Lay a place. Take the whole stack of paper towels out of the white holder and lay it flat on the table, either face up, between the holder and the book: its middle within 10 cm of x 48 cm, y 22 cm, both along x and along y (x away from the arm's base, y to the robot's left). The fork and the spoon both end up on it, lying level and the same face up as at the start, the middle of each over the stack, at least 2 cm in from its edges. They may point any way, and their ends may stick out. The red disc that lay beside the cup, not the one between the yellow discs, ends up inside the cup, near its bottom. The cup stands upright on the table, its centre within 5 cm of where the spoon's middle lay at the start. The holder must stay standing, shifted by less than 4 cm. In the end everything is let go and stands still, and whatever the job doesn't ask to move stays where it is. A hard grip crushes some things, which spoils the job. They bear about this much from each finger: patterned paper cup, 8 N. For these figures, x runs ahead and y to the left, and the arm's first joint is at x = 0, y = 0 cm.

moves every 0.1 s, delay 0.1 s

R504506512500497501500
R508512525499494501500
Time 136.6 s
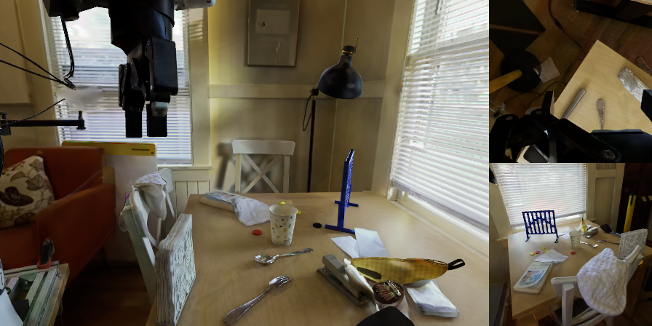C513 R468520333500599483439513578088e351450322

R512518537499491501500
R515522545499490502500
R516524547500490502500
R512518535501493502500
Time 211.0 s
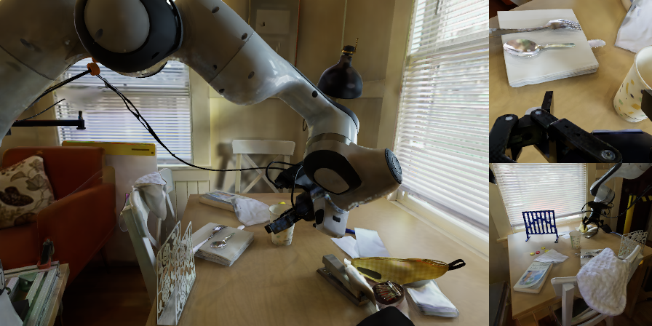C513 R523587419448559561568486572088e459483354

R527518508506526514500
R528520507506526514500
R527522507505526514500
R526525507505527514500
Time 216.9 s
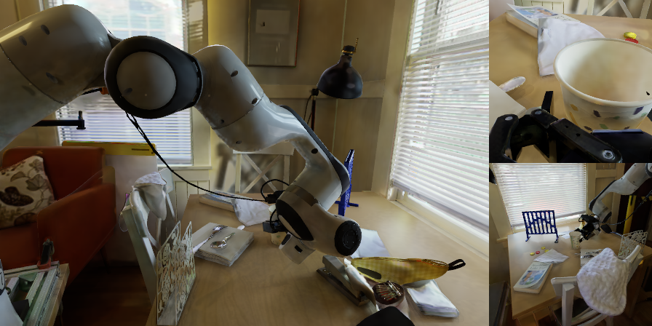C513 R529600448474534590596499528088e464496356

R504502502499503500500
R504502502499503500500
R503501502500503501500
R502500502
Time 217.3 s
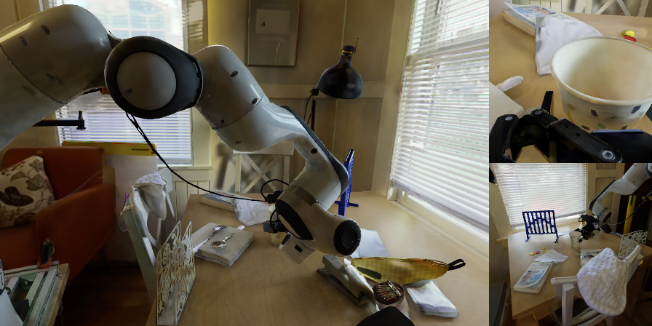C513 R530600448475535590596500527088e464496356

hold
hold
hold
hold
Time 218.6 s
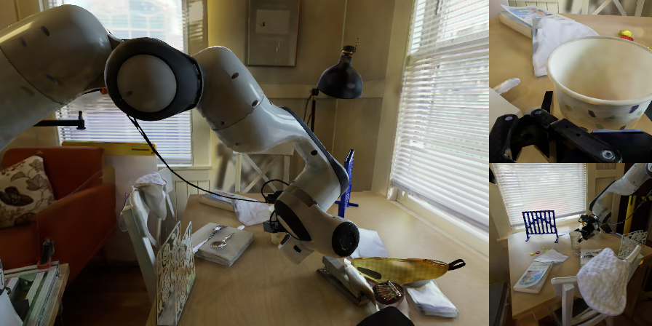C513 R530600449476534591597501525087e464496356

R499499500500500499495
hold
hold
hold
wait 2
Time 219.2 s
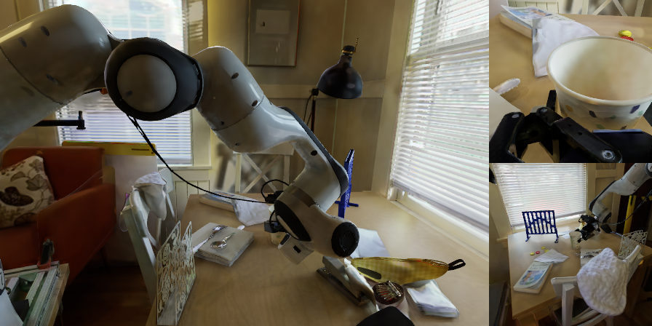C513 R530600449476534591597501525081e464496356

hold
hold
R499496499
R497493498
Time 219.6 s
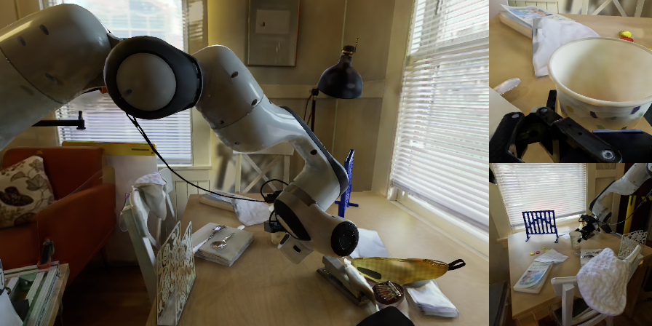C513 R530600449477534591597500525081e464496356

R496489497
R496487496
R497481496
R498477496
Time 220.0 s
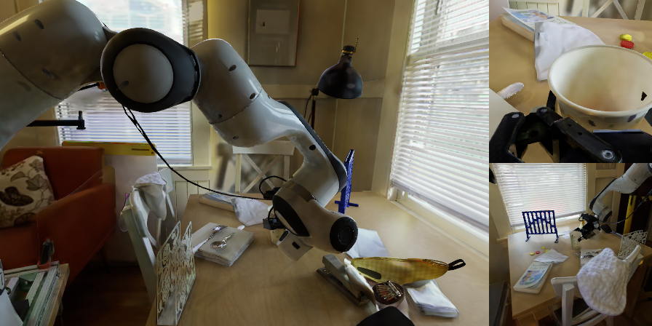C513 R529597449477534591597500525081e463493356

R499473496
R499470496
R498478497
R498486497
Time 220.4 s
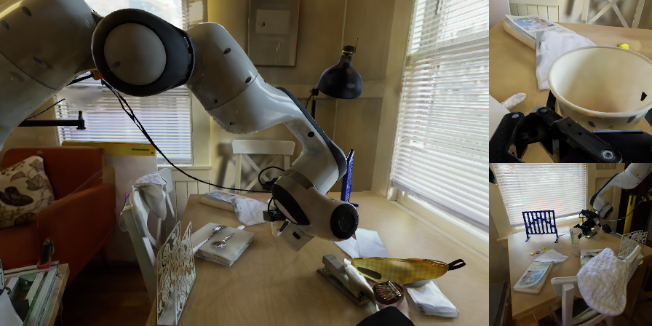C513 R529590448477535591597497525081e461488355

R498493498500500504500
R499498498500500504500
R500499498500500504500
R500499499500500503500
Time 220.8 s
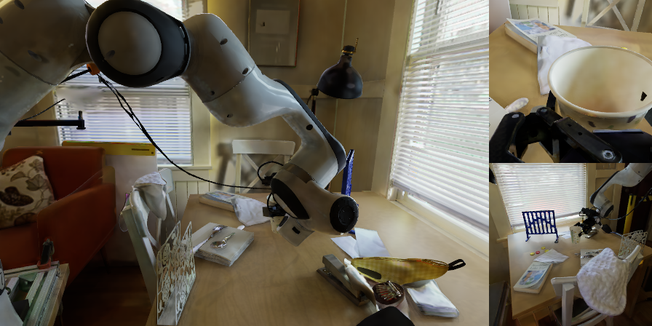C513 R529588448477535591597498525081e460486355

hold
hold
hold
hold
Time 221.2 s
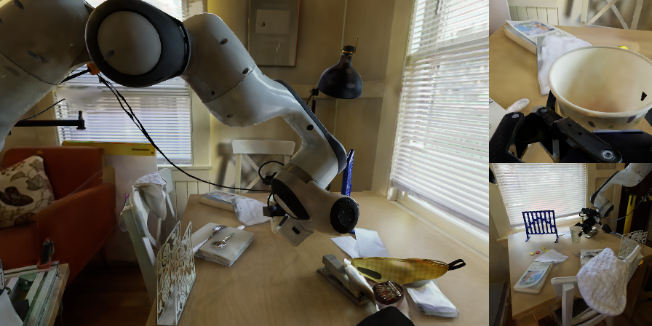C513 R529588448477535591597500524081e460486354

hold
hold
hold
hold
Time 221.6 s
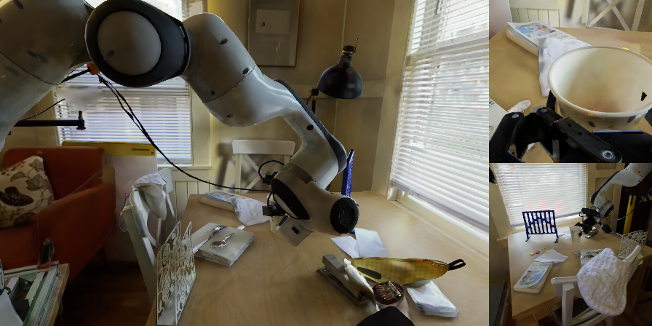C513 R529587448477534591597500525081e460486354

hold
R502497488500500500500
R503493477500501500500
R504493463500503500500
R504493453499504500500
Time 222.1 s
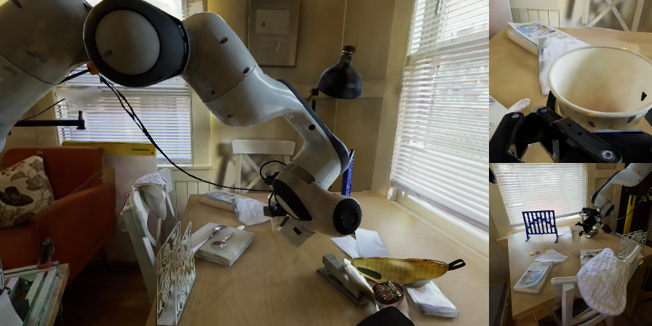C513 R530587445477533591597500524081e460485353

R500494458499503500500
R496500461
R494506467499501498500
R492508475
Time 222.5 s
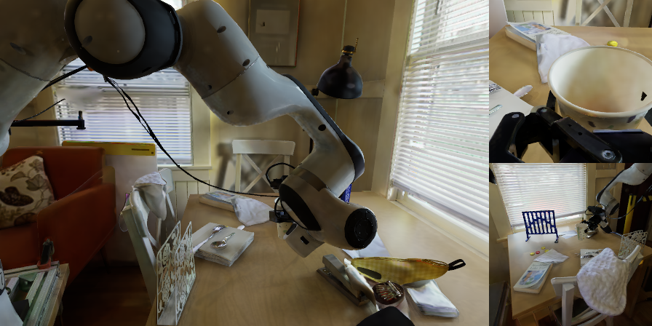C513 R533586433480533592598502520081e460484347

R492512482
R492514487
R493511492
R494513496
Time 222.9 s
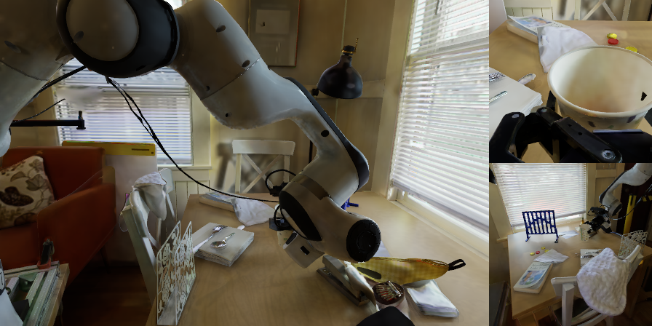C513 R532589428481533592598502519081e460484346

R495515497
R496516498
R497515498
R497514497
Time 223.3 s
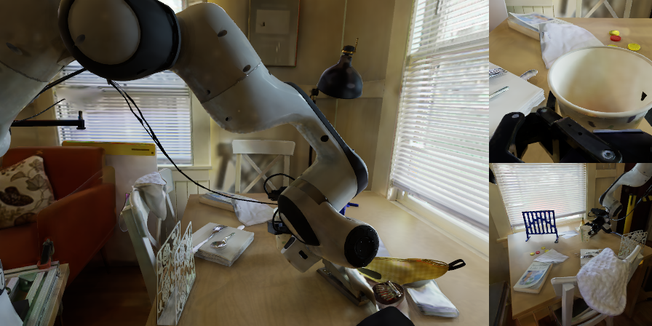C513 R531591427480533592598502520081e461485346

R498514497500500497500
R498514496500500497500
R498514496500501497500
R499512497500501497500
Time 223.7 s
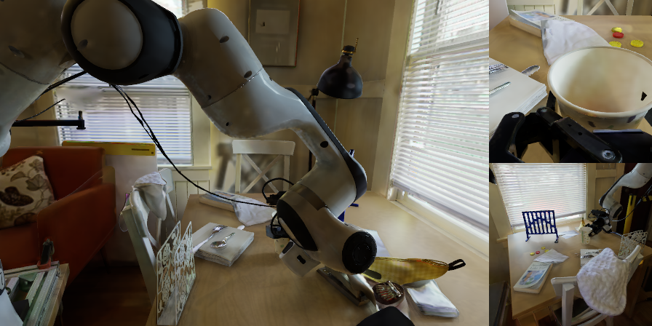C513 R530594427480533592598503520081e461486345

R500510497500501497500
R501507498500501497500
R501506499500501496500
R501505499500501496507
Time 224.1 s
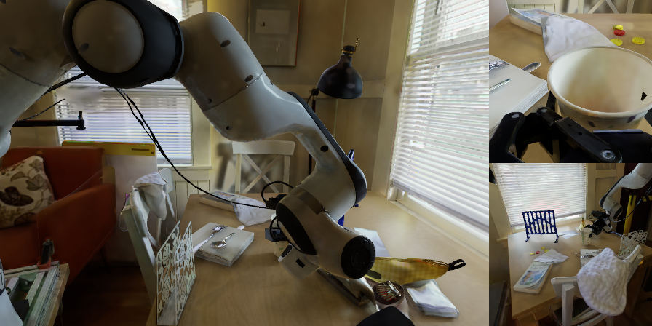C513 R530595427480533592598503520081e462487345

R501505499499501497507
R501505499
R501505499
R501504501
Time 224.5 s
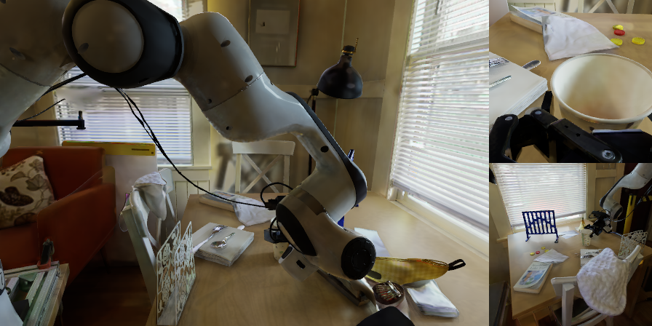C513 R530595426480533592598501521088e462487345

R501503502
R501501502
hold
hold
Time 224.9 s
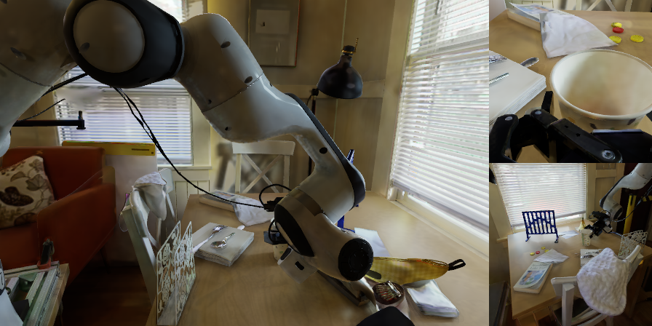C513 R530597426481534592598500520088e462487346

hold
R501498499
R501498499
R500498500
R500498500
R500498500
R500498500
R500498500
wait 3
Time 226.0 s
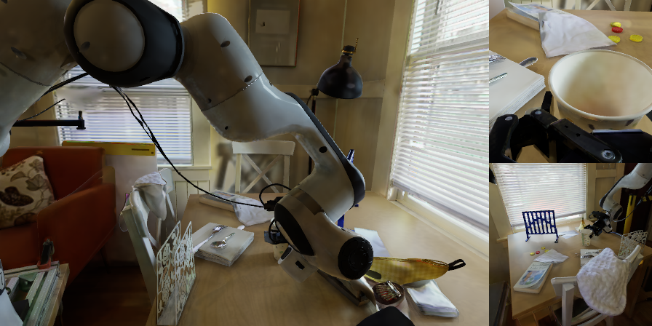C513 R530596426482535592598500519088e462486346

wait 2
R500501494
R502501489
R504501479
R505501472
R504498467
R502496465502497500500
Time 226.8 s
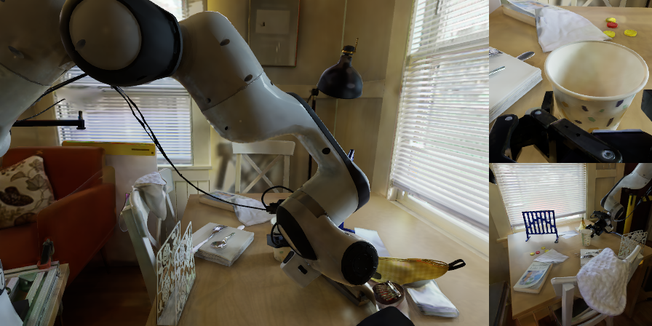C513 R533597421484535592599500517088e462486344

R501483463502496500500
R501472461501496500500
R501466464501495499500
R500464467500496500500
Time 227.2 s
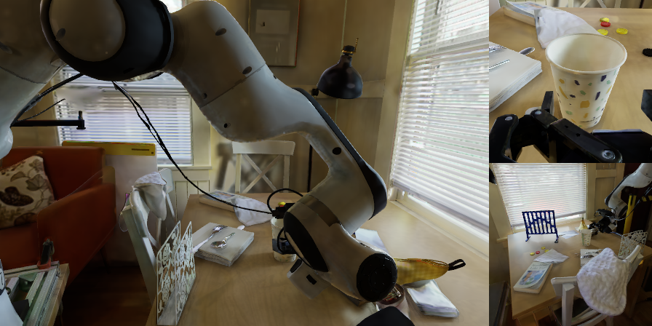C513 R535593411485534593599500516088e461485340

R495474478500496501500
R491486488500496502500
R488495495500496503500
R488501498499496503500
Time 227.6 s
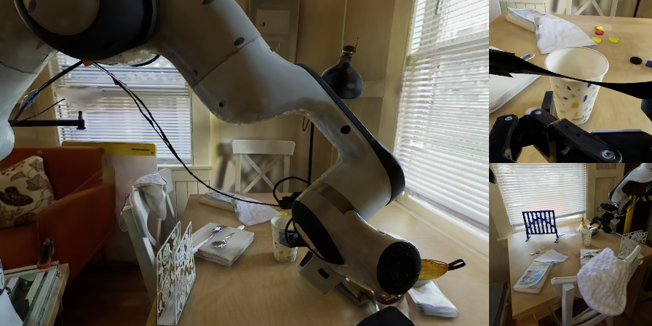C513 R538585405486534593599497516088e459481337

R489502498499496503500
R490501498499496503500
R493500498500497502500
R496499498
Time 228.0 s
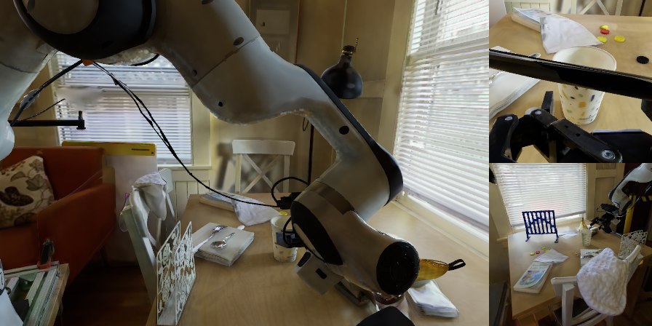C513 R535586405483534592598499518088e459481337

R499499498
R501499498
R502499498
R502499499
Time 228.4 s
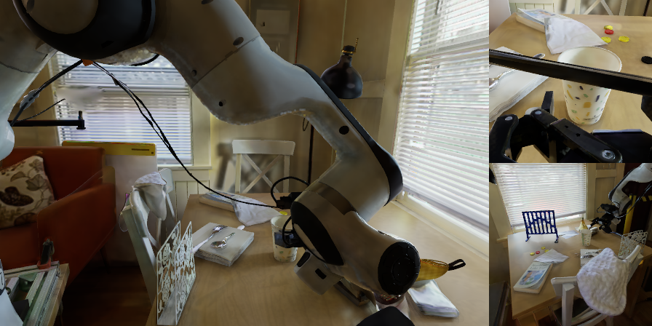C513 R534586404482534592598500519088e459481337

hold
hold
hold
hold
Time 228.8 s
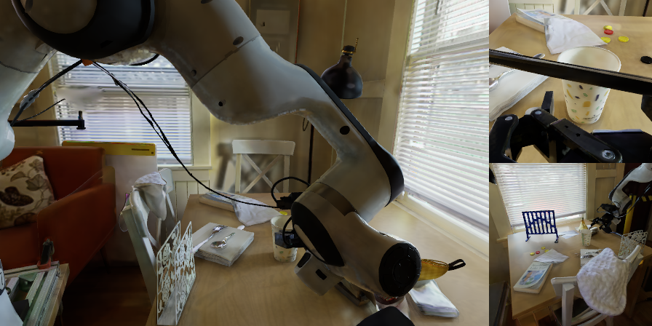C513 R534586404482534592598500519088e459481337

hold
hold
hold
hold
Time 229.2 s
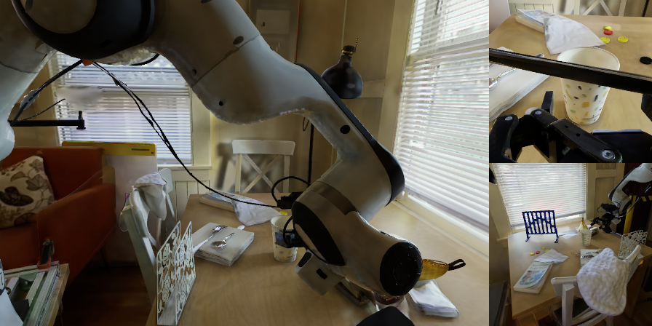C513 R535585404482534592598500519088e459481337

hold
hold
hold
hold
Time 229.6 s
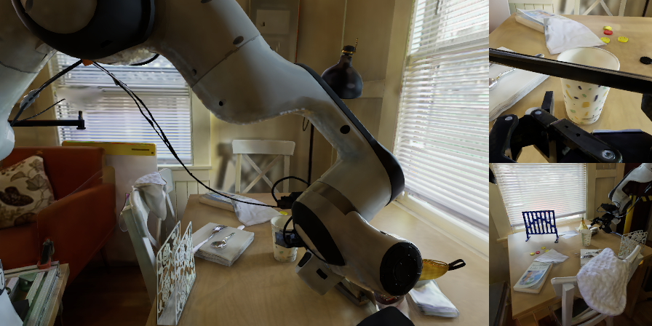C513 R535585404482534592598500519088e459481337

hold
hold
hold
hold
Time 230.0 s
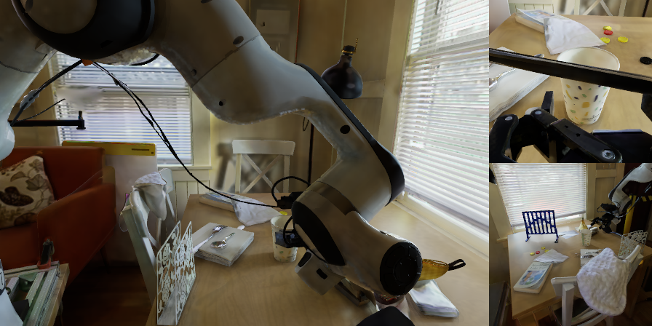C513 R535585404482534592598500519088e459481337

done
